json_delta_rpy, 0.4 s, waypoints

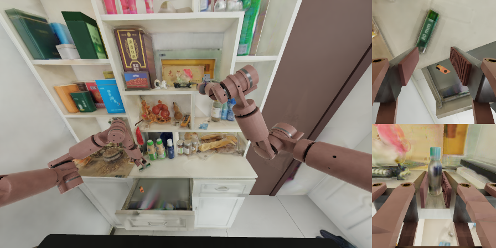R 672 -89 532, 100 1 -7, 1 -100 1, 18. L 508 301 65, 14 -6 -99, -36 -93 0, 45. Base. Camera 49 -1 623, 88 2 -48, 1 -100 -1

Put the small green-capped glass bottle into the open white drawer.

{"right": {"position": {"x": 0.0, "y": 0.0, "z": -0.1}, "rotation": {"roll": 0.1, "pitch": -0.5, "yaw": 0.2}, "grip": 0.00}, "left": {"position": {"x": 31.1, "y": 4.8, "z": 13.7}, "rotation": {"roll": -0.1, "pitch": -1.6, "yaw": -17.8}, "grip": 0.61}}
